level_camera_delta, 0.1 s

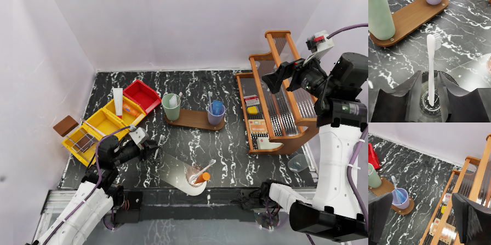R 289 441 448, -43 18 89, 90 0 43, 90. L -133 706 316, 78 27 57, 60 -3 -80, 19. Camera 849, -2 86 51, 100 2 0

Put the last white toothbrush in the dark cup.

R500500500500500500501 L496496491498503500501
